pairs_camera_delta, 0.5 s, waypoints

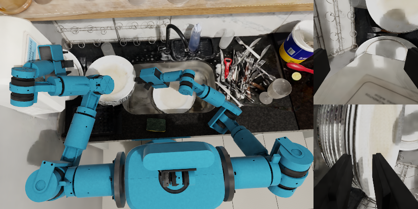R -98 -126 1103, -81 2 58, -55 -36 -75, 18. L -373 -173 856, -3 -29 96, 5 96 29, 72. Camera 1321, 0 -30 -95

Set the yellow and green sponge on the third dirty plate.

R: position x=+54 y=+30 z=-12 rotation rx=+6.5 ry=+0.5 rz=-8.6 grip=+54 | L: rotation rx=+0.1 ry=+0.0 rz=+0.0
